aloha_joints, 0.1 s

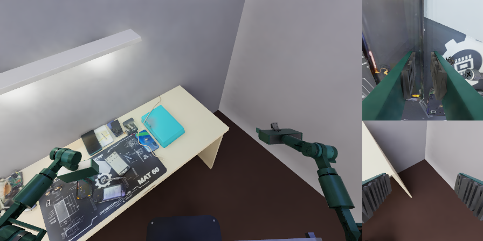R joints -103 79 115 -98 25 43 -13, 551 -453 160, 74 2 -67, 3 -100 1, 80. L joints 74 82 -86 -63 -10 79 -30, 370 479 20, -1 0 -100, 27 -96 0, 19. Torso joints 99. Base. Camera 60 1 922, 60 -1 -80, -3 -100 -1
[1.290, 1.429, -1.503, -1.094, -0.172, 1.371, -0.529, 0.24, -1.798, 1.385, 2.002, -1.702, 0.435, 0.751, -0.224, 1.00, 0.099, 0.000, 0.000, 0.000]

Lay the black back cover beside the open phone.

[1.290, 1.429, -1.503, -1.092, -0.172, 1.369, -0.529, 0.22, -1.798, 1.385, 2.002, -1.702, 0.435, 0.751, -0.224, 1.00, 0.099, 0.000, 0.000, -0.001]
